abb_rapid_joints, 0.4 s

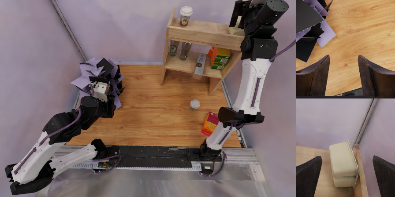R joints -7 107 148 -33 7 -15, 483 -393 566, 96 -24 12, -26 -93 25, 86. L joints -46 43 68 -60 -26 -18, 180 212 294, 83 -23 -52, -26 -97 1, 47. Camera -114 13 855, 51 2 -86, 2 -100 -1
T_ROB_R: MoveAbsJ [-7.0,107.4,147.7,-33.3,6.8,-14.6], vmax, fine, tool0;
T_ROB_R: g_MoveTo 86.1;
T_ROB_L: MoveAbsJ [-46.5,42.8,68.0,-59.7,-26.3,-17.6], vmax, fine, tool0;
T_ROB_L: g_MoveTo 46.8;

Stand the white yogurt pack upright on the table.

T_ROB_R: MoveAbsJ [-14.1,113.3,149.0,-27.5,-12.3,-10.0], vmax, fine, tool0;
T_ROB_R: g_MoveTo 86.8;
T_ROB_L: g_MoveTo 46.9;
